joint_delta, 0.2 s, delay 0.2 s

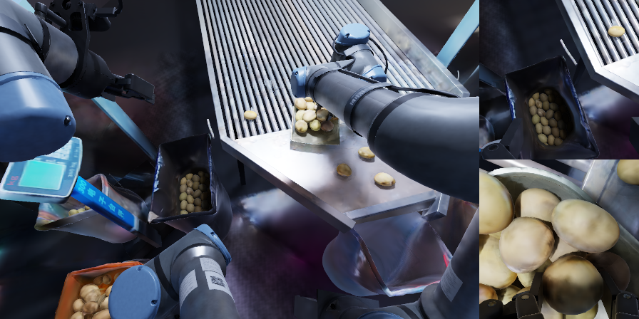R joints -72 -121 -88 -61 90 64, 670 -178 81, 0 0 -100, -73 -68 1, 49. L joints -45 -53 -111 -85 70 41, 370 306 418, 46 -2 -89, -1 -100 2, 87. Camera 67 -1 755, 47 14 -87, 16 -98 -7

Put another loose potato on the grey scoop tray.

R500507507485500497512 L500500500500500500501
